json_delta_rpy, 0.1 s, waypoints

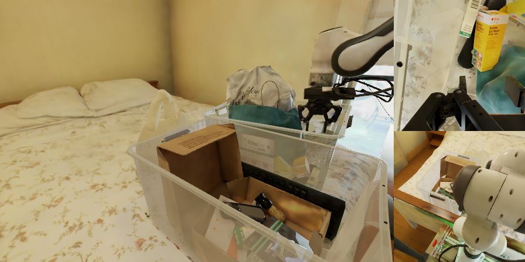R 391 -27 147, -6 -8 -99, 91 41 -9, 54. Camera 176 765 449, 69 -59 -41, -66 -75 -2

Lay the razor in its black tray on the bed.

{"arm": {"position": {"x": 11.2, "y": 6.6, "z": 45.4}, "rotation": {"roll": 0.1, "pitch": -0.2, "yaw": -0.1}}}
